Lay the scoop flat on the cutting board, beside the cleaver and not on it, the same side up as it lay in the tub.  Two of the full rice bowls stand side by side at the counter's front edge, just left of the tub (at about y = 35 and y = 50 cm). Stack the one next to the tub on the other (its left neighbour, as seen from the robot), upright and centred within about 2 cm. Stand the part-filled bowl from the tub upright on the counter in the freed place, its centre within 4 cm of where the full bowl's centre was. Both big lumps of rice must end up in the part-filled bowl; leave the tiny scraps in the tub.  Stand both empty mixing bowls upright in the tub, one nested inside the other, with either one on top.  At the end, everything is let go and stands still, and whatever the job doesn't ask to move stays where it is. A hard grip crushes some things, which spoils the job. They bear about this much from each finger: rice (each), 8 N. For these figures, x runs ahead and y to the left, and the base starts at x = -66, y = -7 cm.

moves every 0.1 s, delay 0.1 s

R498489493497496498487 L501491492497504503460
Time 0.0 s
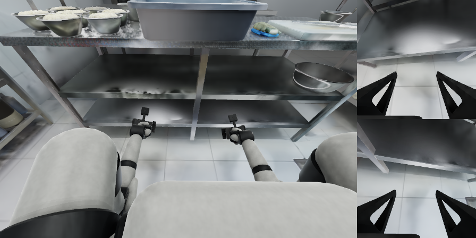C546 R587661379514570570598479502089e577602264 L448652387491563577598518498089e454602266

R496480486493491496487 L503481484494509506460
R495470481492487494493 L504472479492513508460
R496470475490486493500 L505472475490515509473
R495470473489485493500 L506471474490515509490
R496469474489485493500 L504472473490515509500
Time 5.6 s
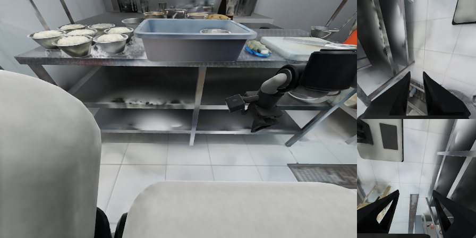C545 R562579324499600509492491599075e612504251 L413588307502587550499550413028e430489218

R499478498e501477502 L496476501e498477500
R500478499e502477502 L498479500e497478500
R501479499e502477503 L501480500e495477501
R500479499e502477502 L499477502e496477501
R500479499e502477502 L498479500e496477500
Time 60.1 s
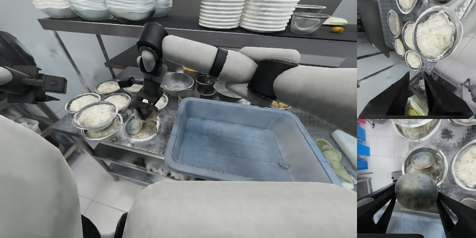C546 R468587341473596491517515597084e548534310 L396565340500578563499563422032e419502227

hold
R499512503499499497500
R497524506499499495500
R496532506498499493500
R492531504498498494500e472492494
R494524502499498496500e479494495
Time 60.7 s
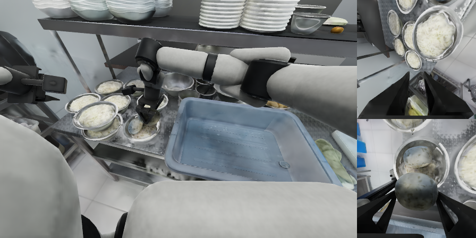C546 R468600344482598488518516597084e543533309 L396565340500578563499563422032e419502227

R495515501
R496513500
R499517499
R501519499
R500518500e495504499
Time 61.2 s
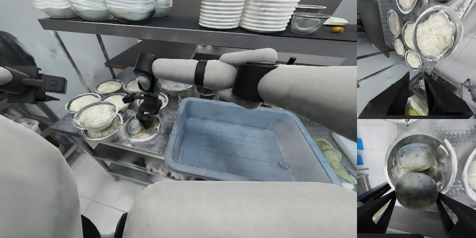C546 R467607345483598488518515597084e539534308 L396565340500578563499563422032e419502227

R499511499e495500499
R500504498
R500500500500500499506
R501500500500500499506
hold
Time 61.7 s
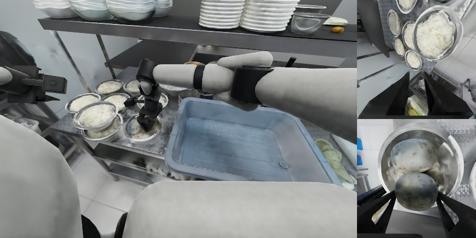C546 R467610345483598488517515597089e538534308 L396565340500578563499563422032e419502227

hold
hold
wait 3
R502487500
R504474502
R505464503
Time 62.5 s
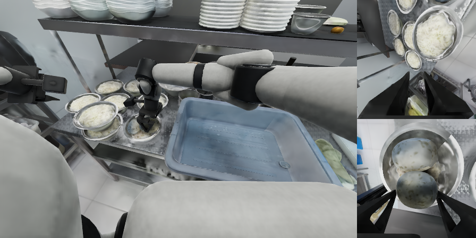C546 R467606344484598488516515598089e539532308 L396565340500578563499563422032e419502227

R509462505
R520464500504500499460
R529465495508500498460
R543468494513500497460
R552470495515500497478e554476491
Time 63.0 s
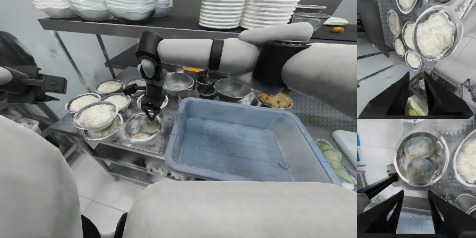C546 R477589342486599498514504599038e552522306 L396565340500578563499563422032e419502227

R562479502515499497494e557470483
R567482514517499496500
R570489520517500496500 L511502506
R570493523518499496500 L523505512
R570494523517499497500 L542509522501502500500
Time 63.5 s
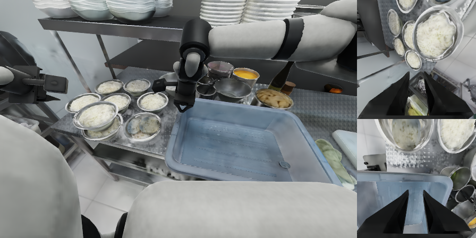C546 R509583346493597524510477597032e578512296 L399566342499578562500562422032e418503229

R570493523517499497500 L553512527501503499500
R569492523517499497500 L558512530502504499500
R569493521517499496500 L558512530502503500500
R568492521517499496500 L558512529
R568492520517499497500 L560512529501503500500
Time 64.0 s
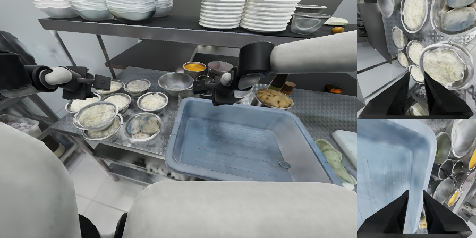C546 R544582356498587550505450587032e597507277 L425572356501577564498564423032e416506241

R567494523518499497500 L561514529501504499500
R566497524518499497500 L561514530502503499500
R559506529511500498500 L561511530502503499500
R552517530504501499500 L562511530502503499500
R540523534 L560512530502503499500e508527552
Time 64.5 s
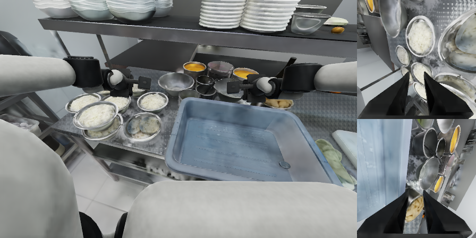C546 R576583369501573568501432573032e605509266 L455579370504576565495565424032e417513264

R528526536 L558513531501503499500e512530552
R518527535498499500500e500526527 L553518531500502500500
R513528532495499500500e497526528 L549521533500502500500
R504527528491499501500 L541518532499502500500
R499525526488500501500 L533515530496501500500
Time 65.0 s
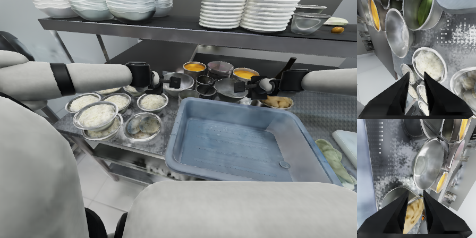C546 R587595386501577564501436577032e604519277 L480587386507575566493566425032e426526287

R494519524489499501500 L526515530495500500500
R493517522489499501500 L523516531495500500500
R496513511493499500500 L523519531495501500500
R496506503 L523519531495501500500
R496501500 L519516527496501501500
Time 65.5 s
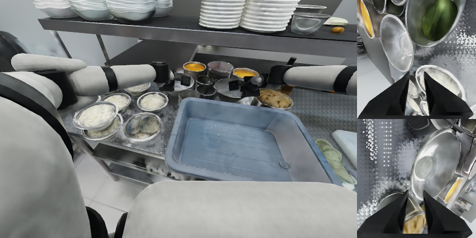C546 R586601395501585553501447585032e598524288 L489596402505581559494559419032e440534300

R498501500 L517514523496501500500
R498501500 L511508512
R498501500 L505502503
R498501500
hold
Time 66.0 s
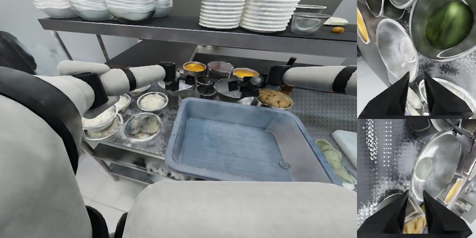C546 R586601394500585552501448585032e598525288 L493600407506583556494556417032e448538305

hold
hold
hold
R497504502
R494510504499500501500
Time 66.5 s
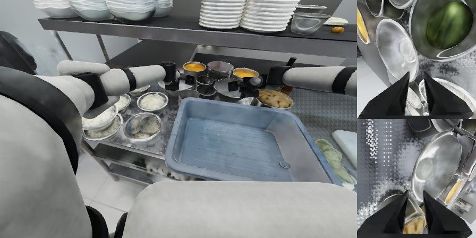C546 R585602394500585553500447585032e598526288 L493600407506583556493556417032e448538305

R495514505
R496514506498501500500
R500513505
R501511505498501500500
R502507503
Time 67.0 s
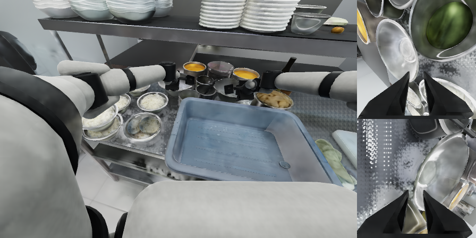C546 R583609397500586551500449586032e596529291 L493600407506583556493556417032e448538305

R503502501
R502499501499500500468
R503499501499501500468
R504499501500501500483
R502500500500501500495
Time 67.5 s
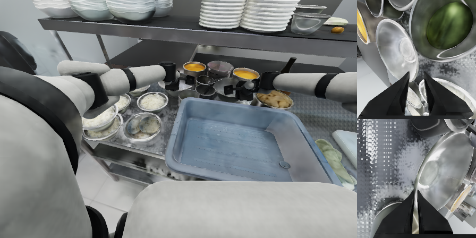C546 R583609397499586550500450586006e595530292 L493600407506583556493556417032e448538305

R502500500500501500495
R502500500499500500495
hold
hold
hold
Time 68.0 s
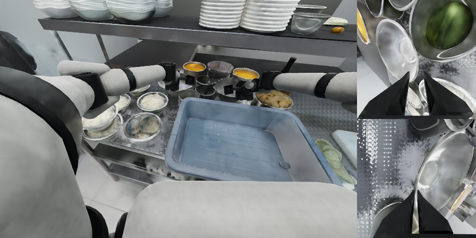C546 R583609397499587550501450587006e595530292 L493600407506583556493556417032e448538305

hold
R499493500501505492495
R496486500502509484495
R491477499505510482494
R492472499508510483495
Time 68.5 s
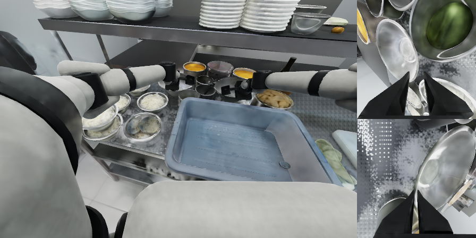C546 R583608396520585549502450586006e593528293 L493600407506583556493556417032e448538305

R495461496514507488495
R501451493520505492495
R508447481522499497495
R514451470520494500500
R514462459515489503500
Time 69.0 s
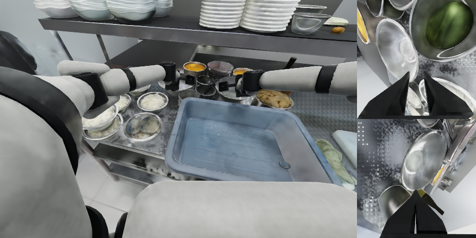C546 R582589388530564571498426568000e596521287 L493600407506583556493556417032e448538305

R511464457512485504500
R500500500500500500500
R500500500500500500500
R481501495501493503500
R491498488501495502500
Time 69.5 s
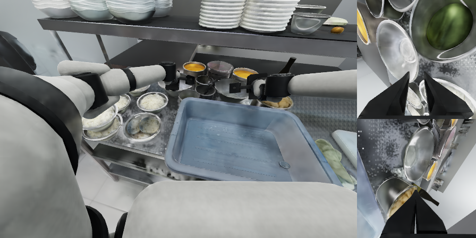C546 R580586378517562577493423563000e604516276 L493600407506583556494556417032e448538305

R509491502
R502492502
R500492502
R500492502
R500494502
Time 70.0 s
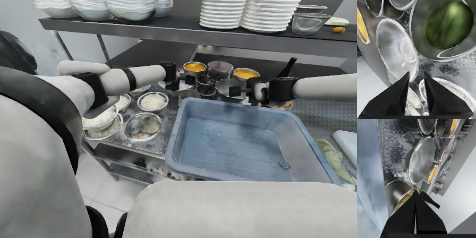C546 R583585378519560577493422562000e605516273 L493600407506583556493556417032e448538305

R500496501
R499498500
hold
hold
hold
